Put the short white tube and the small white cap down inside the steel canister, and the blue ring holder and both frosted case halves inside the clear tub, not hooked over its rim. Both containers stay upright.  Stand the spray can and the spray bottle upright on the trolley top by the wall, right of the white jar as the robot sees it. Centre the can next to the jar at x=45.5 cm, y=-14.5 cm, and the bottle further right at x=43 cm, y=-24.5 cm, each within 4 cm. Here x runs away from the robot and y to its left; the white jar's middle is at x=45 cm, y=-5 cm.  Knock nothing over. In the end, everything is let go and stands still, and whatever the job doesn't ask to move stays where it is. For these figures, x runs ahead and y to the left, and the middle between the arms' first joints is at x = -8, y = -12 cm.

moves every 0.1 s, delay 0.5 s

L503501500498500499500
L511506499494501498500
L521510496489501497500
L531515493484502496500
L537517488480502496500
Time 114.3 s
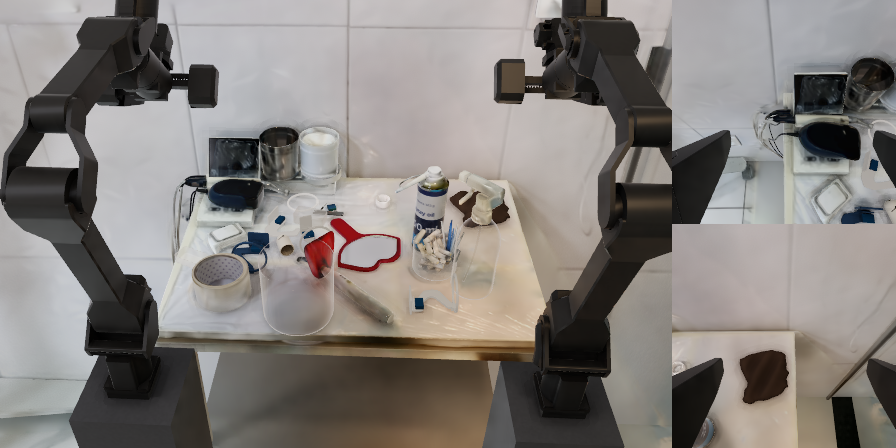C536 R581616487503566575600500496087 L431622493503569572600500496087

L540518483477501498500
L539517479476501500500
L537515476477500502500
L532511475480500504500
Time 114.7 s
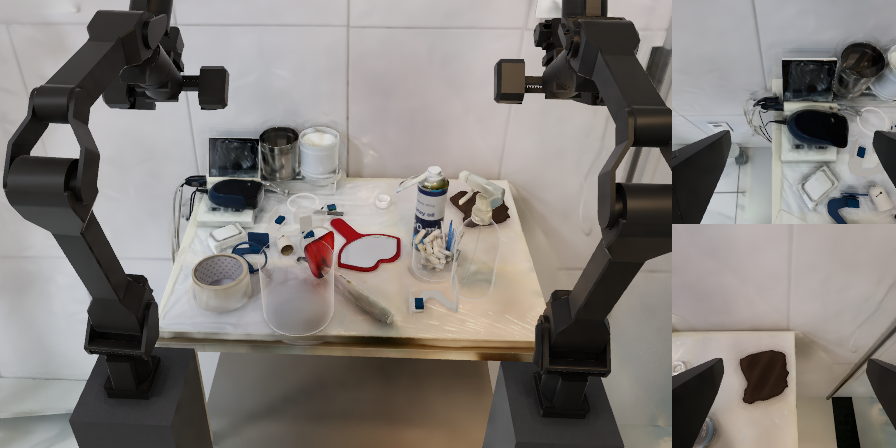C536 R581616487503566575600500496087 L439625491506578562600496495086

L526509477483500505500
L518507481487500505500
L511503489493500504500
L504500495498500502500
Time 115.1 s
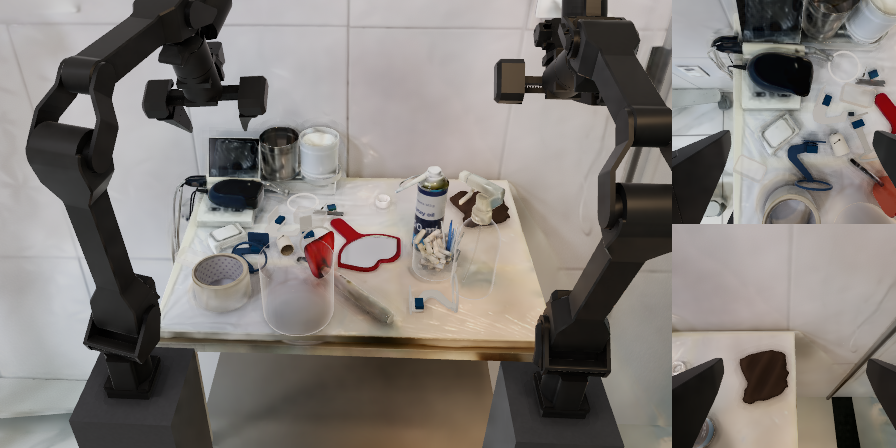C536 R581616487503566575600500496087 L454631483507594533600494496086

hold
hold
hold
hold
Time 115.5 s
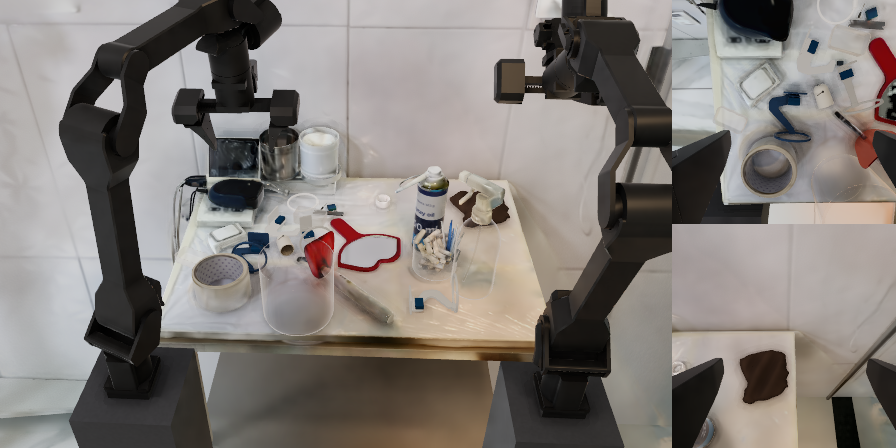C536 R581616487503566575600500496087 L462633475500599515600500496086

L498503501499497499500
L493511504498490498500
L486522506497481498500
L480532507495473497500
L474539505494467496500
L470543503494463496500
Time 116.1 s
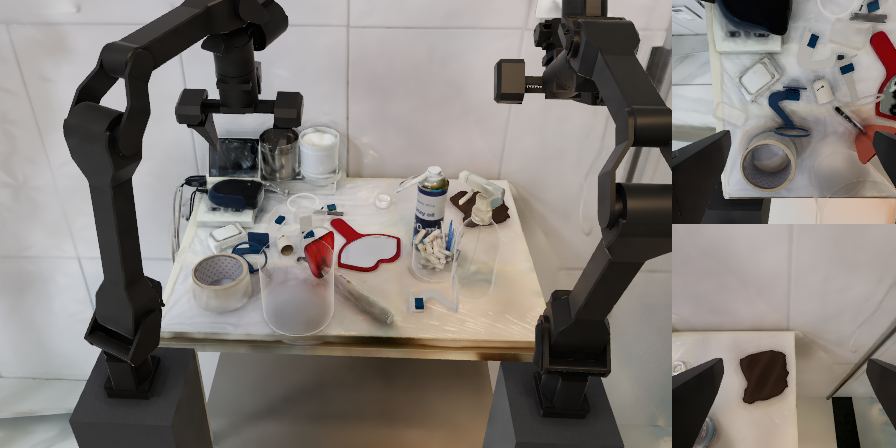C536 R581616487503566575600500496087 L462633475500599515600501497086

L468546499494462496500
L468545495494462496500
L470542491494464497500
L475535490495469498500
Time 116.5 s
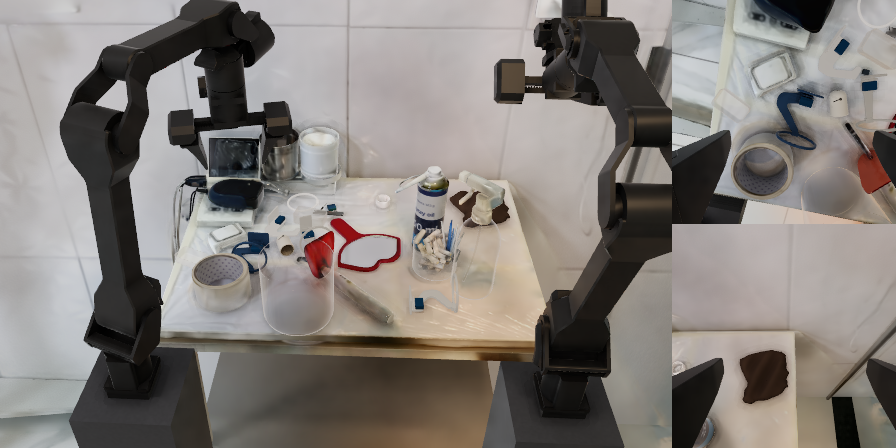C536 R581616487503566575600500496087 L456644477498600510595499531086

L481528490496476498500
L489517493498485499500
L495506497500494500500
hold
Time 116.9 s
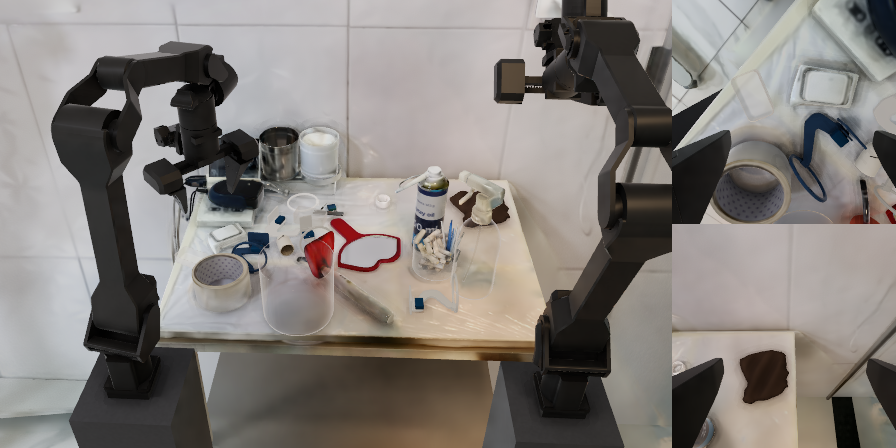C536 R581616487503566575600500496087 L444661476499600501566500575086

hold
hold
hold
hold
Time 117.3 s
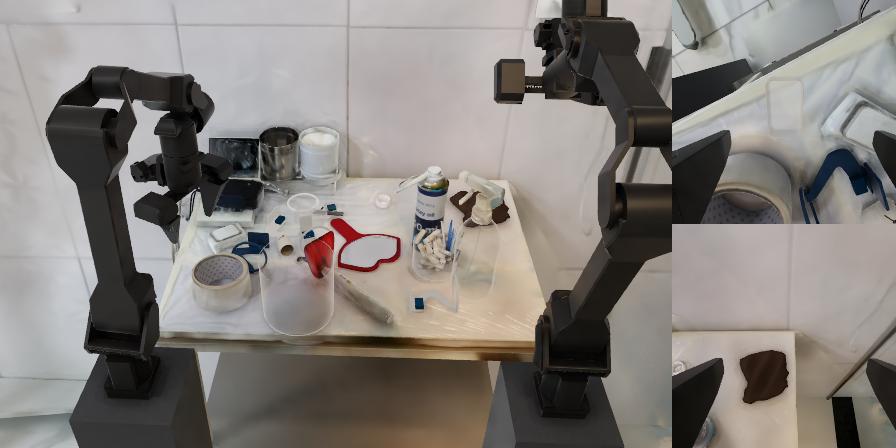C536 R581616487503566575600500496087 L440669474500600498547502588086

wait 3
L501506501500500500495
L502512502500500500495
L502515502500500500492
L501515502500500500492
L502514503500499499492
L501515502499499500492
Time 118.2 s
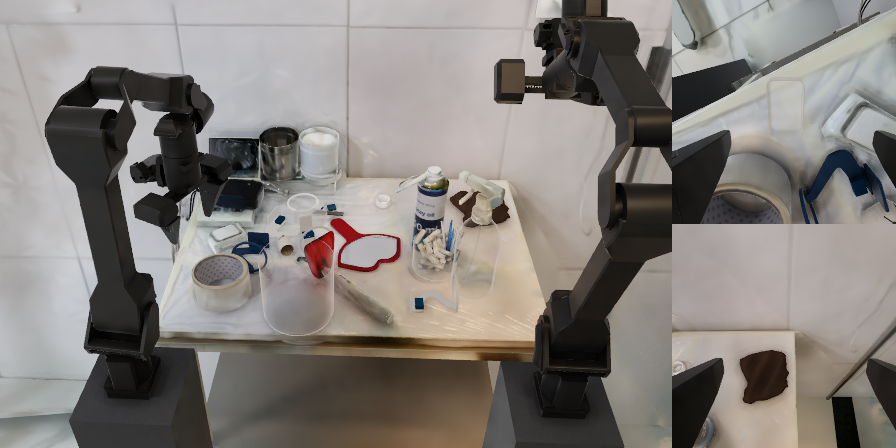C536 R581616487503566575600500496087 L440669474500600498547501588083

L501515501500500500492
L500515500500500500492
L500515500500500500492
L500515500500500500492
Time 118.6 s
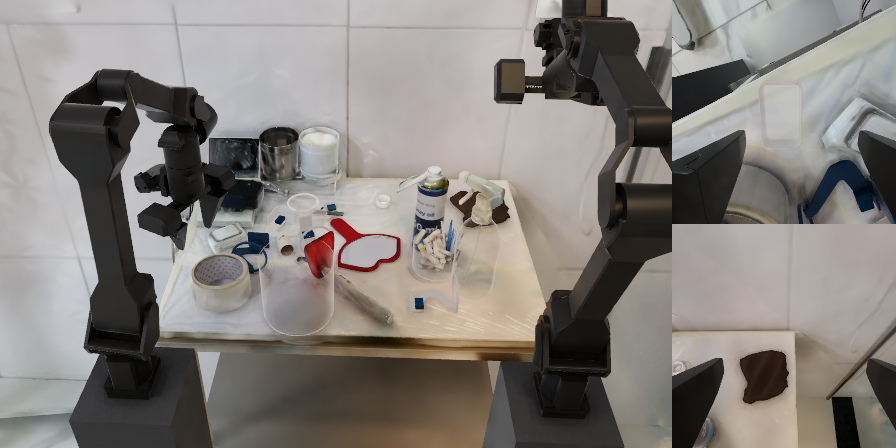C536 R581616487503566575600500496087 L440675475500600498547501588071

L500509500500500500492
L500503500500500500492
L500500500500500500492
L500500500500500500492
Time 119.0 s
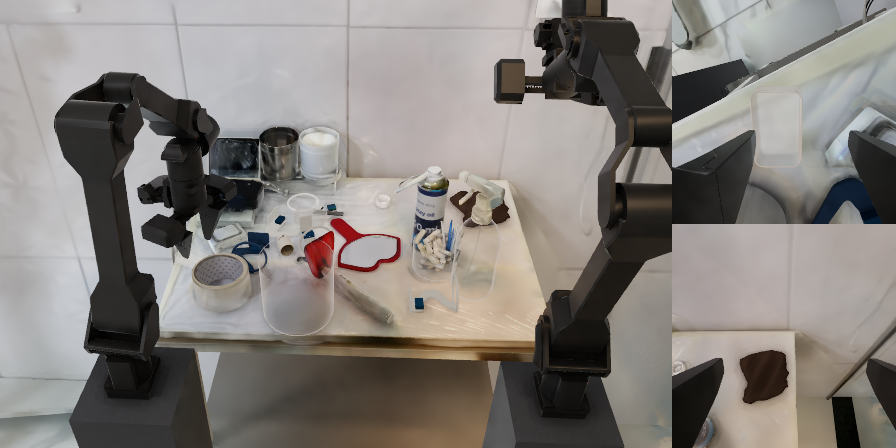C536 R581616487503566575600500496087 L441681475500600498547502588047

L500500500500500500492
L500500501500500500492
L500500500500500500492
L500499501500500500494
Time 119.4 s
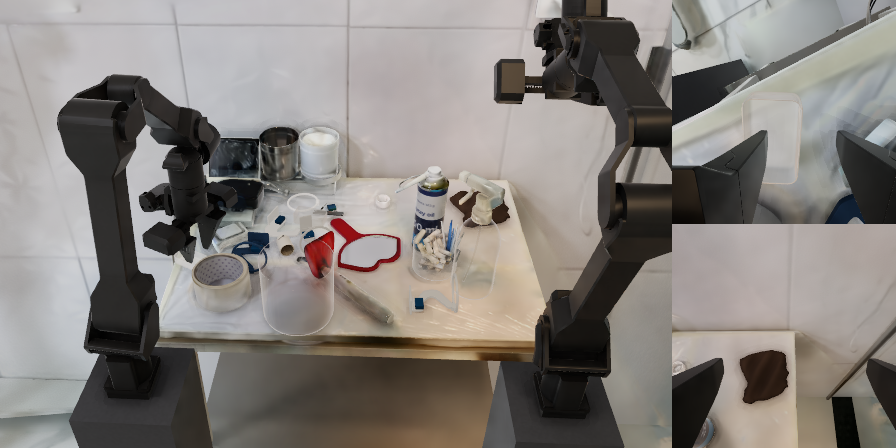C536 R581616487503566575600500496087 L440684475500600498547502588035

L500499501500500500492
L500500500500500500494
L500501499500500500495
L500501499500500500495
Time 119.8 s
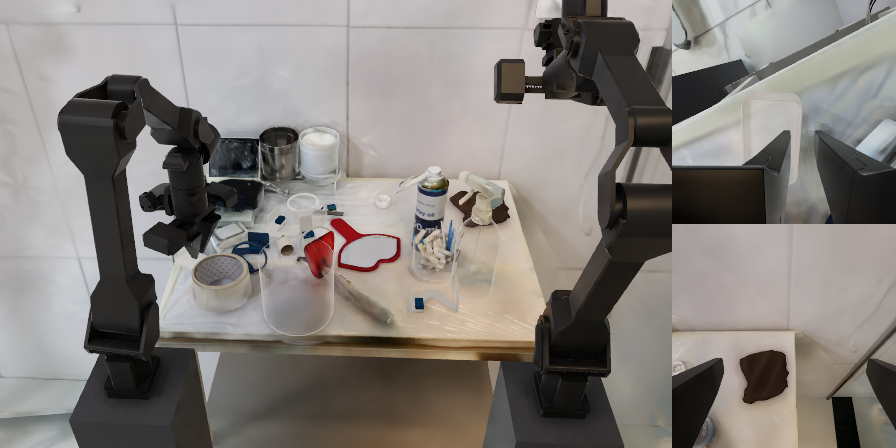C536 R581616487503566575600500496087 L441684475500600498547502588021

hold
hold
hold
hold
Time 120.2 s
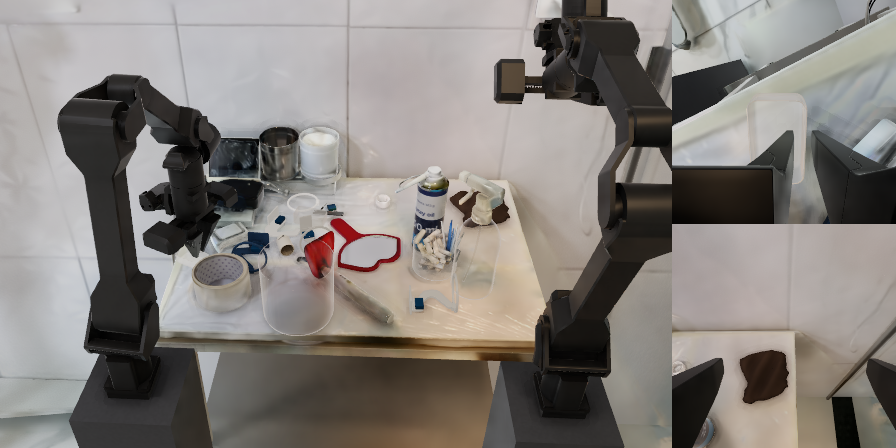C536 R581616487503566575600500496087 L441684475500600498547502588000

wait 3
L500494500
L500488500
L500484501500500500496
L500483501
L500484501
L500484501501500500506
L500484500
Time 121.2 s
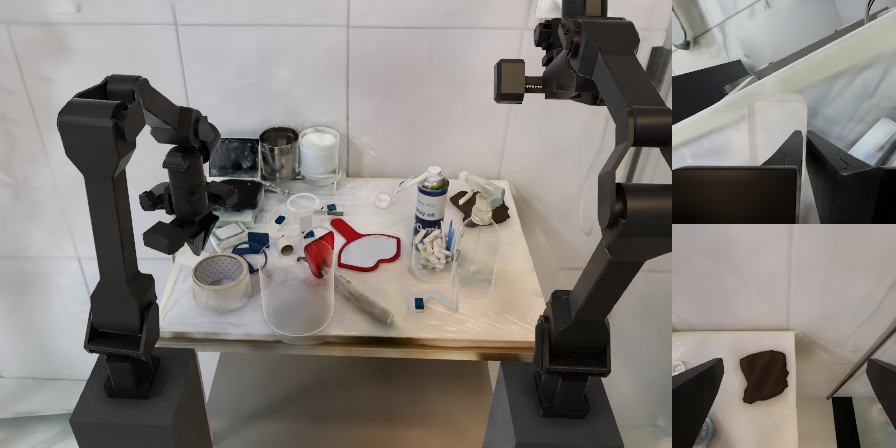C536 R581616487503566575600500496087 L441682475500600498547501588001

L500485500
L499490500
L499490501
L500487501
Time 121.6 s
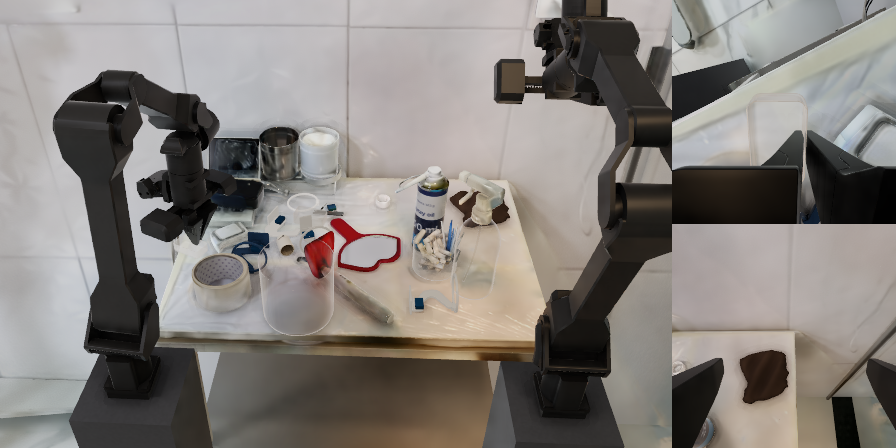C536 R581616487503566575600500496087 L441675475500600498547502588001

L500484500
L500484501
L500484500
L500484500
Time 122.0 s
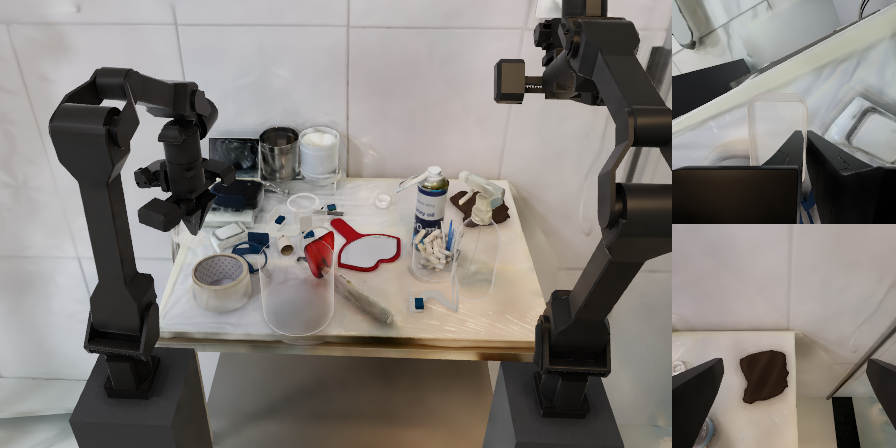C536 R581616487503566575600500496087 L441671475500600498547502588001

L500484500
L500484501
L500489501
L500490500
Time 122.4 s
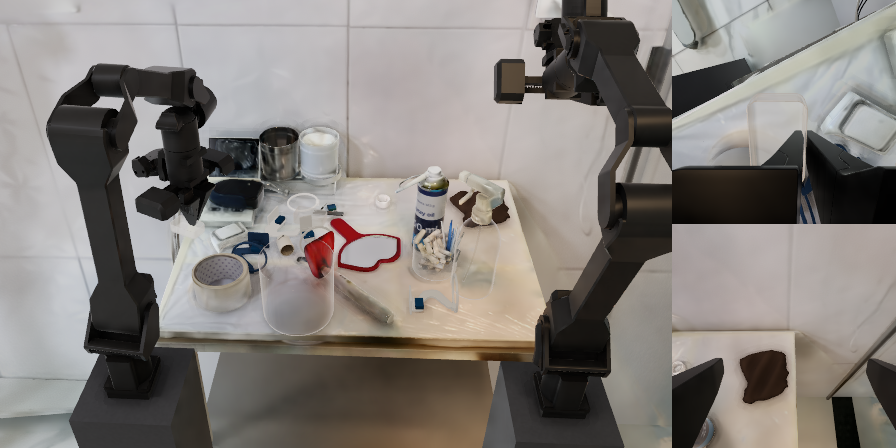C536 R581616487503566575600500496087 L441665475500600498547502588001

L500488500
L500484501
L500484501
L499484501
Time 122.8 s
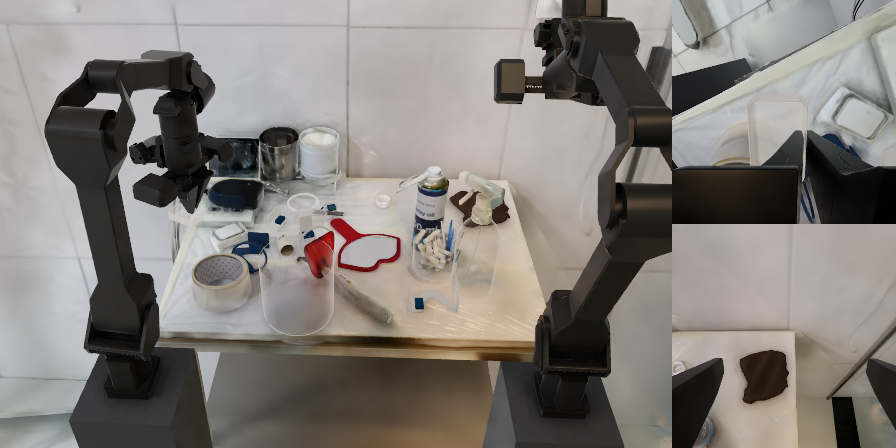C536 R581616487503566575600500496087 L441659475500600498547502588001

L500484500
L500483500
L500484500
L500490501
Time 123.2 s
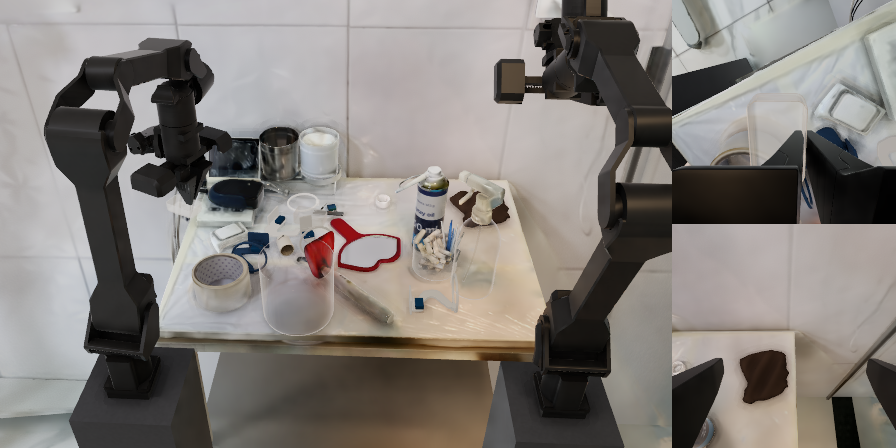C536 R581616487503566575600500496087 L441654475500600498547502588001

L499496501
hold
hold
hold
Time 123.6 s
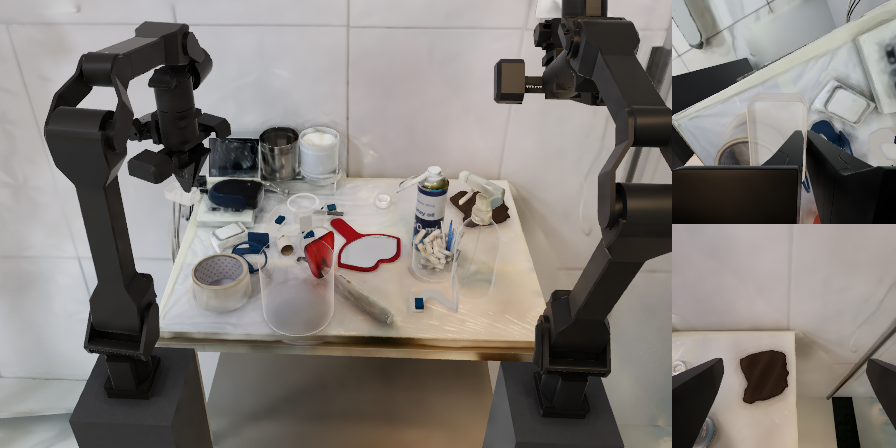C536 R581616487503566575600500496087 L441648475500600498547502588001

hold
L504500499500502500500
L516500496500510500500
L531502490500520500500
L544503483500530500500
L552504476500537500500
L556505468500542500500
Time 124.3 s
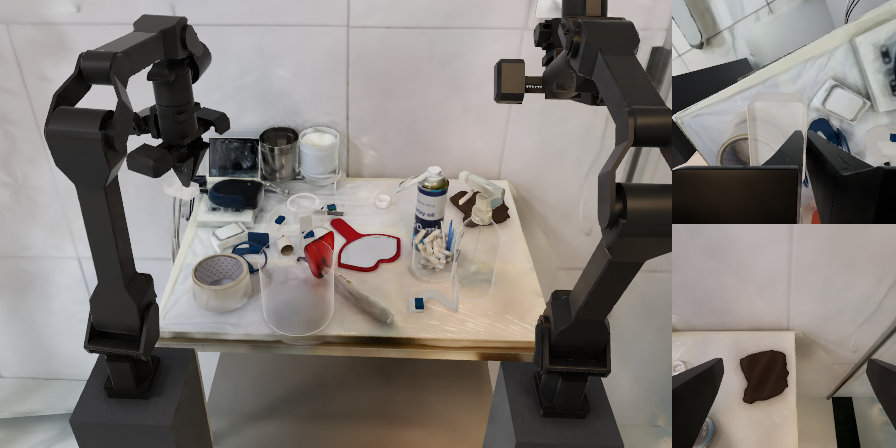C536 R581616487503566575600500496087 L441647475500600498547501588001

L555505461500544501500
L552505455500546501500
L545505453500544500500
L536504454500540500500
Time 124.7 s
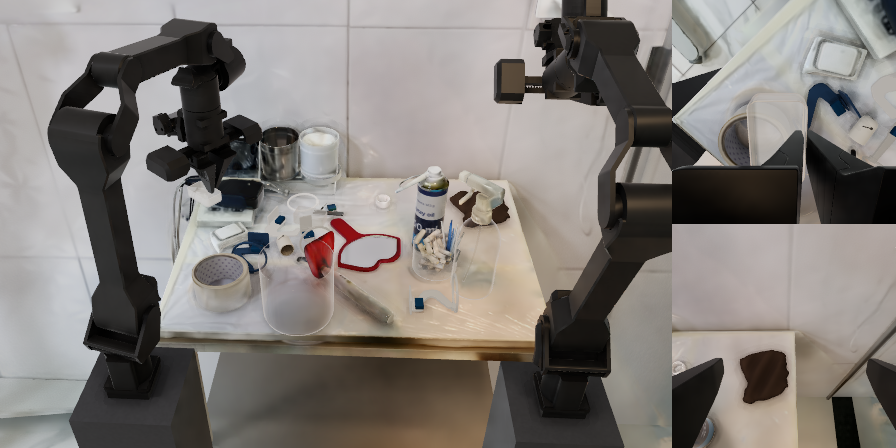C536 R581616487503566575600500496087 L456648468499600498577502564001

L528504458500534500500
L520503467501526500500
L511502480500516500500
L504500492500506500500
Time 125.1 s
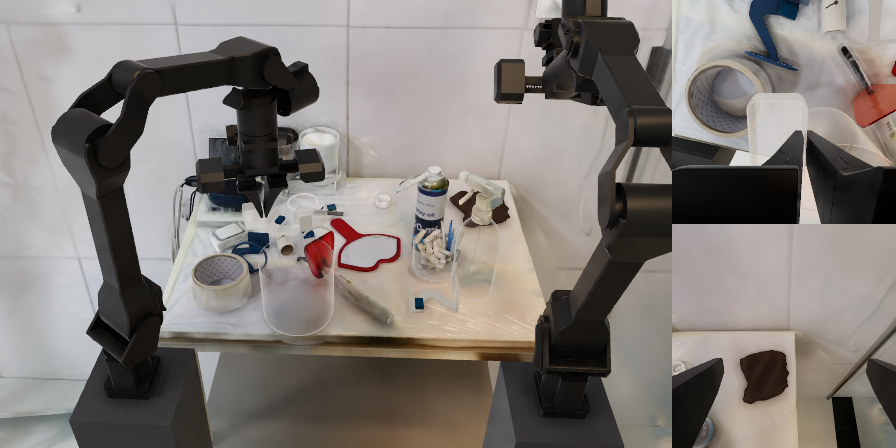C536 R581616487503566575600500496087 L474650451498600498600502507001

hold
hold
hold
hold
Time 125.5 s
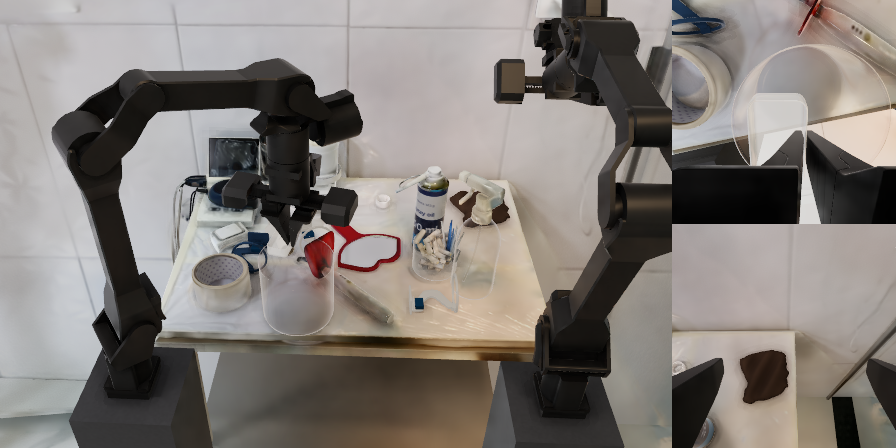C536 R581616487503566575600500496087 L482651437498600499595501470001

L501506500
L501512501
L500516501
L500516500
L501515500
L501515500
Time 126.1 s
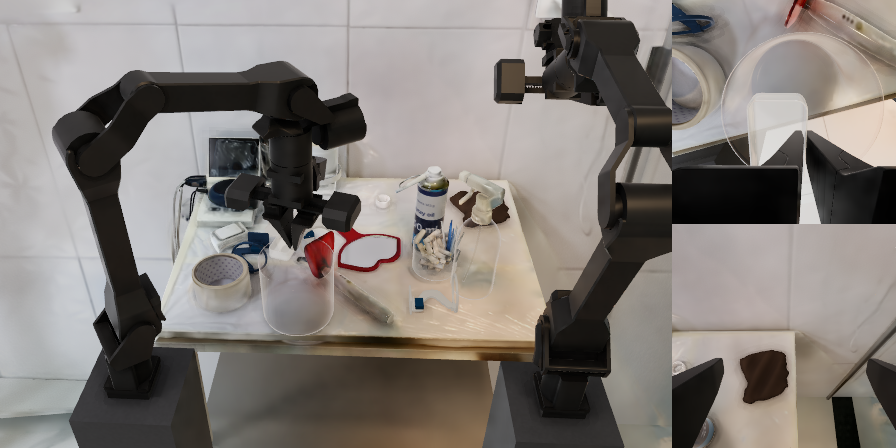C536 R581616487503566575600500496087 L482652437498600498595501469001

L500516500
L500513501
L501513500
L501514500
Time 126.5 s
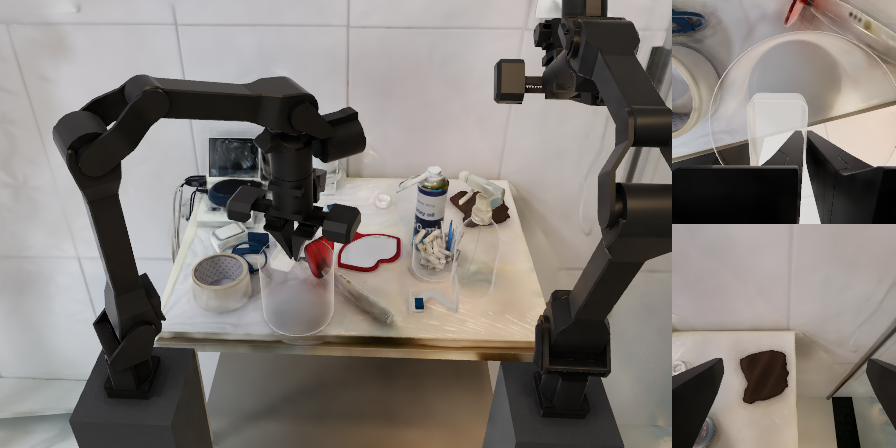C536 R581616487503566575600500496087 L482658437498600498595501469001

L500516500
L500516501
L501515501
L501515500
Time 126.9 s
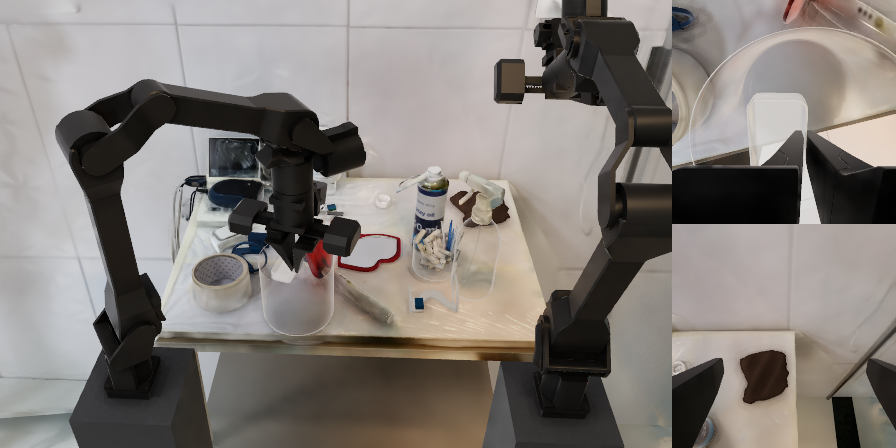C536 R581616487503566575600500496087 L482663437498600498595501469001

L500515500
L500513500
L500508500500500500514
L500503500500500500508
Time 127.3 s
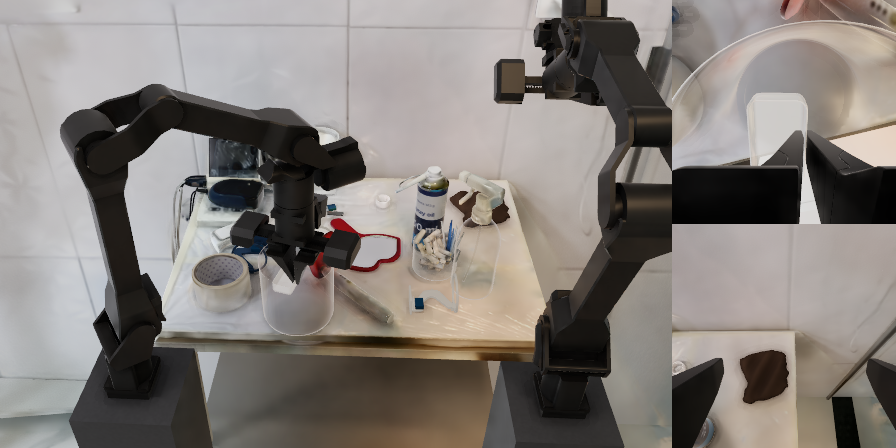C536 R581616487503566575600500496087 L482669437498600498595501469001

hold
hold
L499500500500500501506
hold
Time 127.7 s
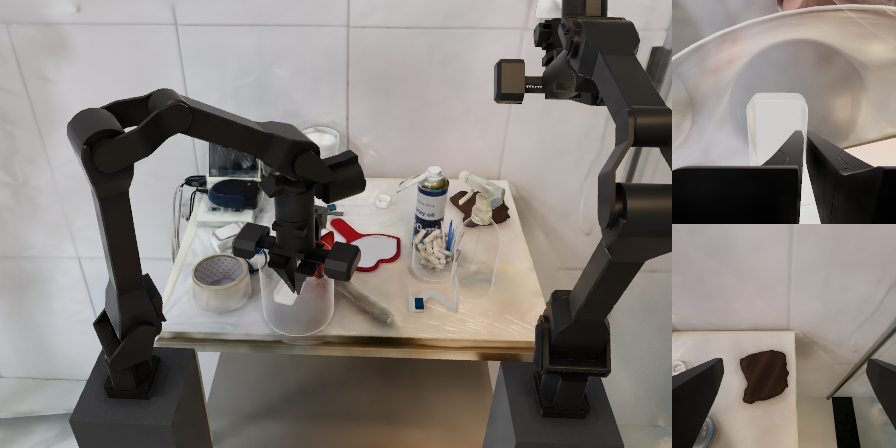C536 R581616487503566575600500496087 L482674437498600498595501469005

hold
hold
hold
hold
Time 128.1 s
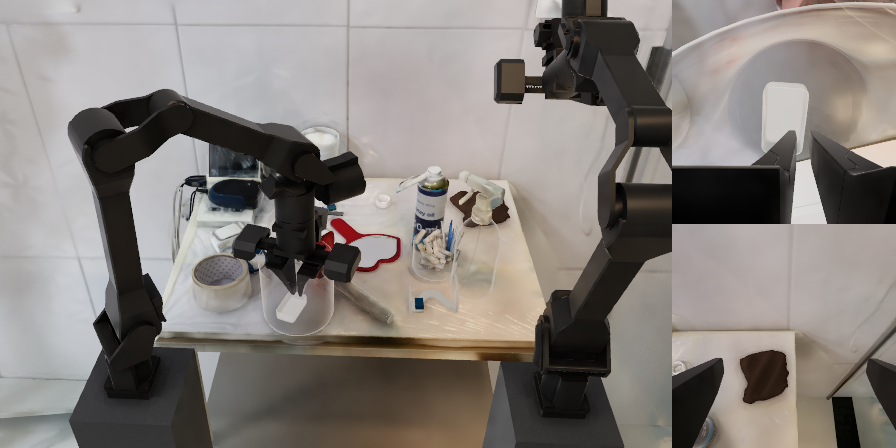C536 R581616487503566575600500496087 L482674437498600498595501469006

hold
L500494500
L500488500
L501485500
L500485500
L500485500
L500484500
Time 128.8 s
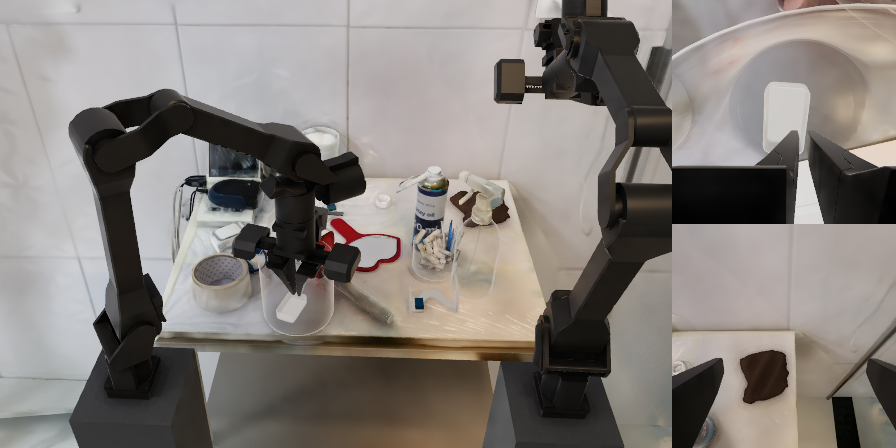C536 R581616487503566575600500496087 L482674438498600499595501469005

L500484500
L500487500
L500488500500500500510
L500486500500500499510
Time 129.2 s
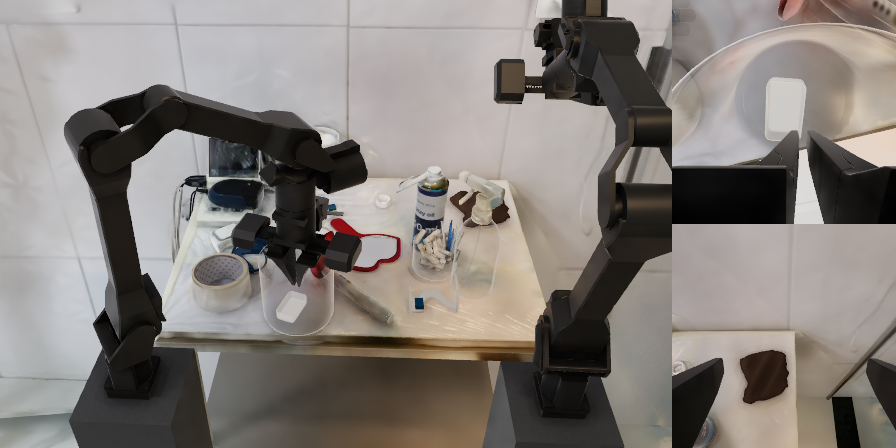C536 R581616487503566575600500496087 L482668437498600498595502469005

L499485499
L499485499
L500485500
L500485500
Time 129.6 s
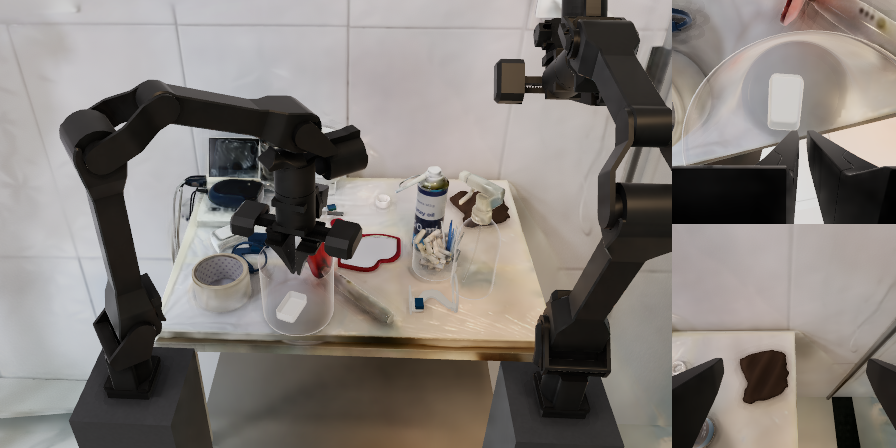C536 R581616487503566575600500496087 L483662437498600498595502469010

L500485499
L500485499
L500485500
L500486500
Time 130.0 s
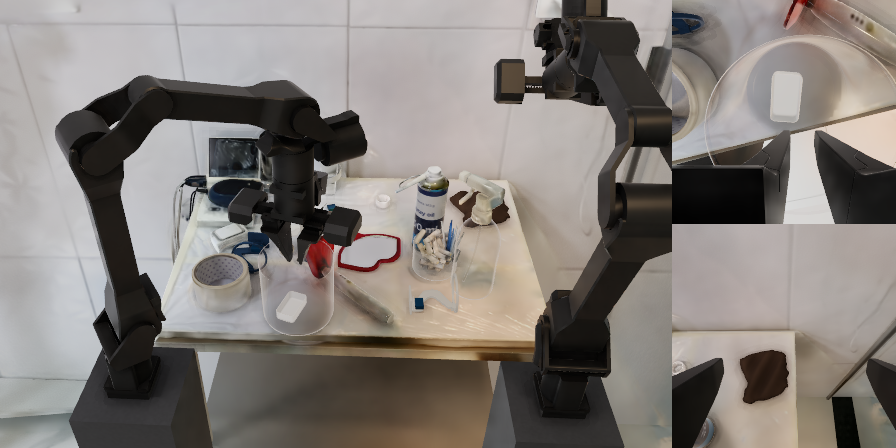C536 R581616487503566575600500496087 L482656438498600499595501469014

L500492500
L500497500
hold
hold
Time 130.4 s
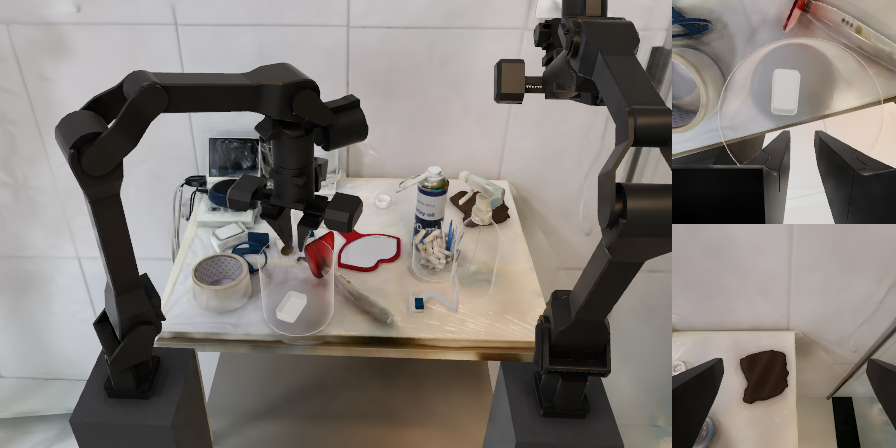C536 R581616487503566575600500496087 L482651438498600499595501469014

L504502507
L511507529502500498500
L516514558505500497500
L514521585507500496500
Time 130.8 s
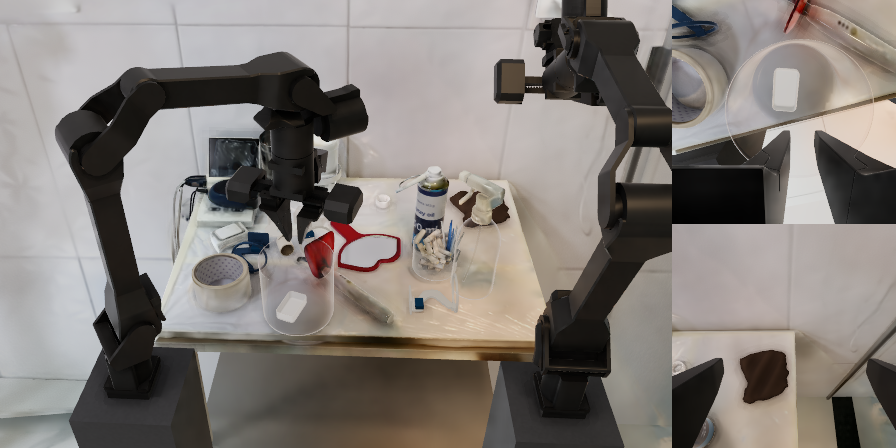C536 R581616487503566575600500496087 L482648438498600499595501469014

L504528603508499497500
L490534609509499498500
L479535600509499499500
L474531580507499500500
L480519550505500501500
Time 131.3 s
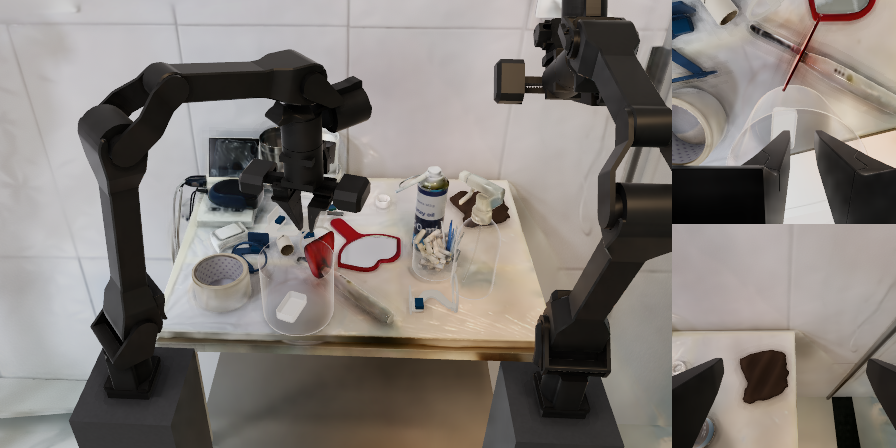C536 R581616487503566575600500496087 L488654458502600503595499470014

L491508520
L499501504
hold
hold
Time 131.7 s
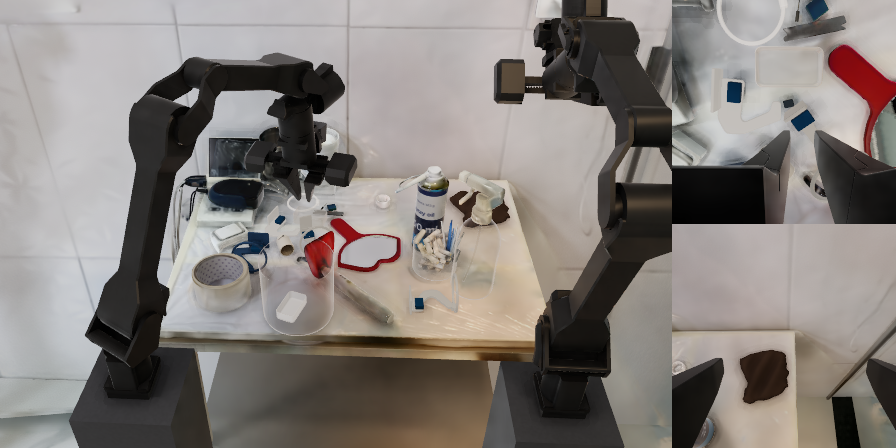C536 R581616487503566575600500496087 L481669497505599513596500471014

hold
hold
L500507500
L500512501
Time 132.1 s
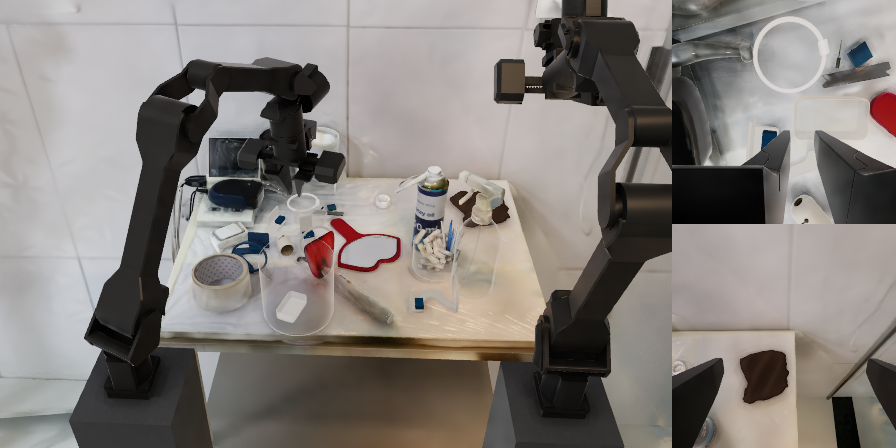C536 R581616487503566575600500496087 L479671501504599515595501470014

L500515501
L500515501
L500516501
L500516501
L500515502
L500515502
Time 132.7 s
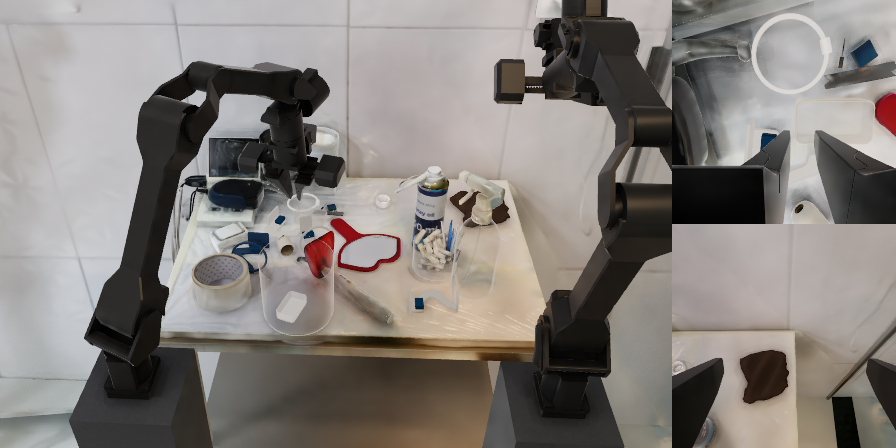C536 R581616487503566575600500496087 L478675502504599515596501470014

L500510501
L500504500500500500495
L500501499500501500495
L500500500500500500495
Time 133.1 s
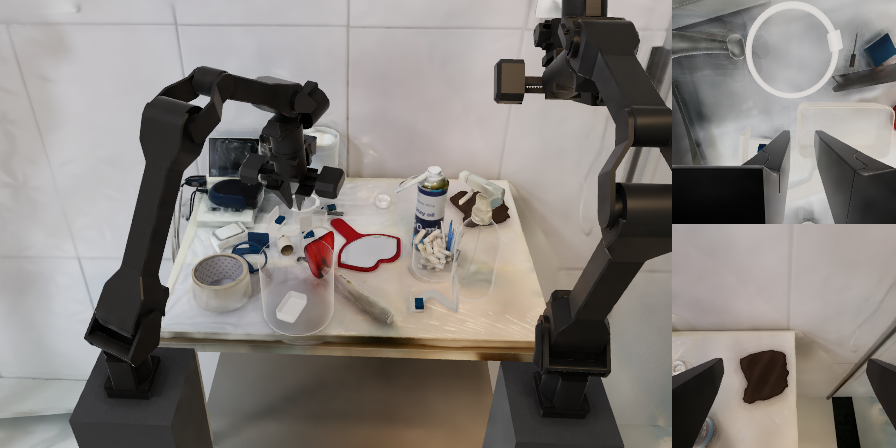C536 R581616487503566575600500496087 L478681502504599515596501471014

L500500500500500500495
L501500500500500500495
hold
hold
